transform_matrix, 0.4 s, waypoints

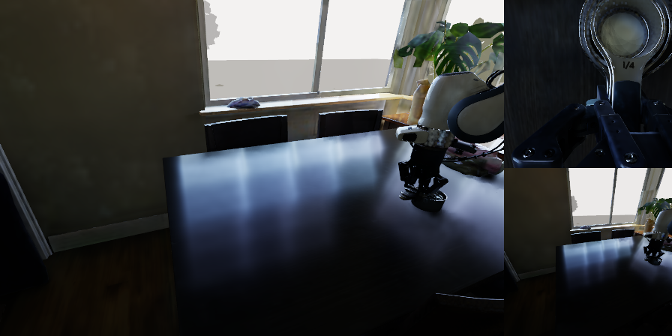R 532 -215 47, 0 -1 -100, -99 14 0, 28. Camera 208 516 444, 79 -43 -44, -47 -88 1
matrix: -0.142 -0.990 0.001 0.532 -0.990 0.142 -0.009 -0.215 0.009 -0.002 -1.000 0.047; gripper: 0.028

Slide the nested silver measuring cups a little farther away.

matrix: -0.147 -0.989 0.000 0.540 -0.989 0.147 0.003 -0.218 -0.003 0.000 -1.000 0.047; gripper: 0.000
